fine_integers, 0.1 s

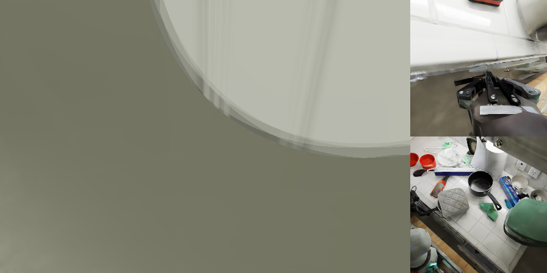R 197 255 -70, 34 -47 -82, -16 -88 44, 0. Camera -1058 1280 964, 31 -78 -54, -93 -37 0
19708,25472,-7017,26074,-992,5166,0

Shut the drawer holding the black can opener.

21619,25532,-7898,25446,-832,6445,0
